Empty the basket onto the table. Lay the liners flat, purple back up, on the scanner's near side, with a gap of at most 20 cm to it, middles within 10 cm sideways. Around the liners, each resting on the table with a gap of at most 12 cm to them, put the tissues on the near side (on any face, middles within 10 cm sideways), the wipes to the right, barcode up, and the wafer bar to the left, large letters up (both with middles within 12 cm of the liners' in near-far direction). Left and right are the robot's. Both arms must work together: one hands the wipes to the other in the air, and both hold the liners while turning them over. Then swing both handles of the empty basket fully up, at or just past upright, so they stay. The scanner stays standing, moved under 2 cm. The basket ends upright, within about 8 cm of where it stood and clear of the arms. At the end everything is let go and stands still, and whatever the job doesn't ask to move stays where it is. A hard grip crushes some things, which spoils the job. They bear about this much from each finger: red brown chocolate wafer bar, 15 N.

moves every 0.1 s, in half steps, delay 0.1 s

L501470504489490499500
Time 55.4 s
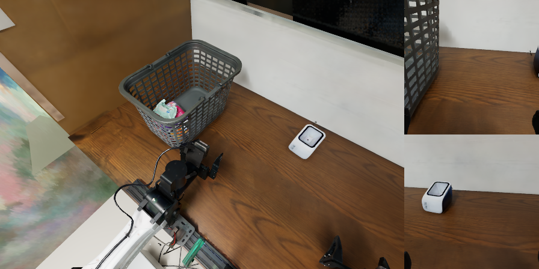C556 R598641261547507588588496453098 L506644334557513581582499442097

L502438512478478495500
L502400519471468490500
L494376528473456483500
L492376532475450482500
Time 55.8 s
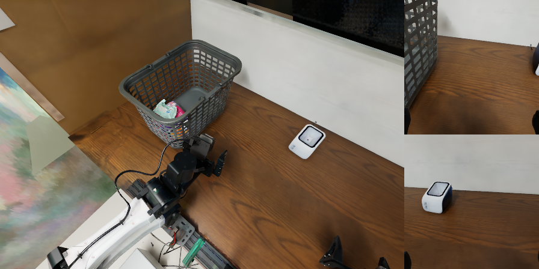C556 R598641261547507588588496453098 L509635335551528581586493449097

L491378533475448479500
L485380535477446478500
L480382536478446476500
L477390539481446477500
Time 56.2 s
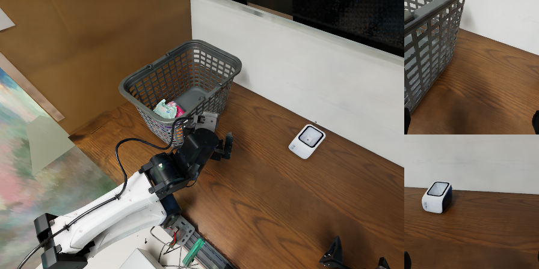C556 R598641261547507588588496453098 L508620339532542585595485472097

L474398541482448478500
L466416548484448480500
L459426554485448481500
L451442560485450481500
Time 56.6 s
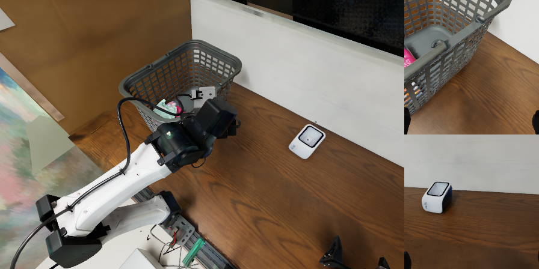C556 R598641261547507588588496453098 L504609345512553584598480498097

L448450563483452483500
L446464561482456484500
L449472561482460484500
L446478561483462483500
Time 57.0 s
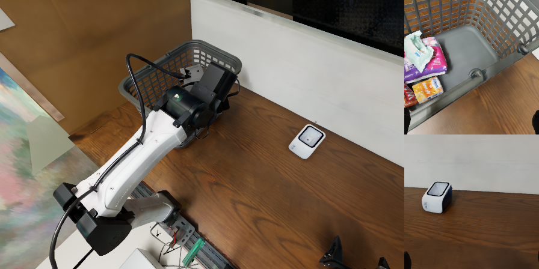C556 R598641261547507588588496453098 L495606355494563578595480524097

L444484561483462483500
L463488543489474486500
L463490543489476486500
L454490545486472486500
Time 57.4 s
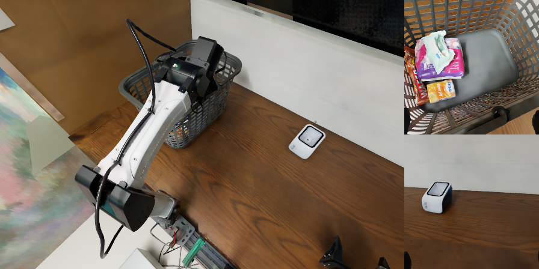C556 R598641261547507588588496453098 L486606364482572567586480546097

L458490541490474488500
L461496541490476488500
L460498537491476489500
L457496539492476491500
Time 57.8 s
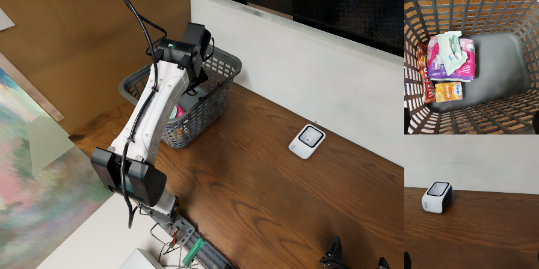C556 R598641261547507588588496453098 L477607370476579556578481560097

L473496527495482491500
L478496523497484493500
L479494522497486493500
L478496523498486494500
